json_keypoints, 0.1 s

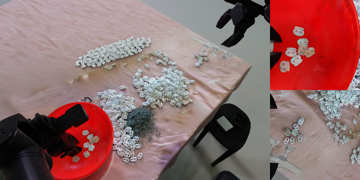R 449 -394 116, 31 27 -91, 67 -74 1, 94. L 563 269 18, -7 -24 -97, -96 28 0, 19. Camera 265 279 722, 37 -38 -85, -73 -69 -1
{"right": {"points": [412.8, -426.8, 226.1, 411.1, -352.0, 116.2, 487.8, -436.9, 116.8]}, "left": {"points": [571.2, 296.9, 134.8, 544.7, 274.0, 18.4, 581.8, 263.3, 18.5]}}

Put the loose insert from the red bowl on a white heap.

{"right": {"points": [412.8, -426.6, 226.0, 411.1, -351.8, 116.1, 487.8, -436.7, 116.7]}, "left": {"points": [570.1, 297.4, 153.8, 546.7, 273.7, 37.4, 577.8, 264.7, 37.5]}}
